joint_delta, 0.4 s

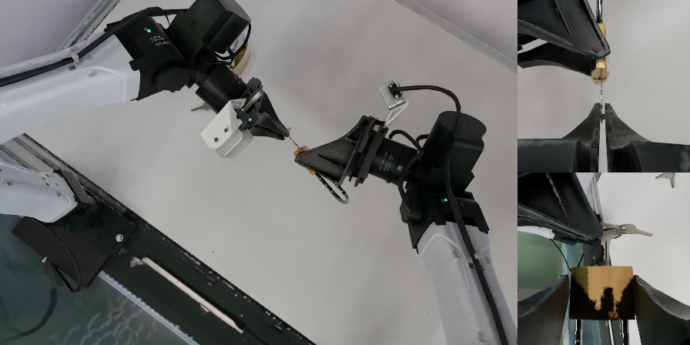R joints 24 107 69 0 -69 28, 303 5 183, -12 97 -22, 46 -14 -88, 56. L joints -19 89 63 -32 63 85, 299 66 193, -4 -93 -37, -84 23 -49, 1. Camera 142 3 749, 15 10 -98, 57 -82 1

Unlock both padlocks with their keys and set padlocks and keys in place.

R500500500500500500459 L495492498508490489499
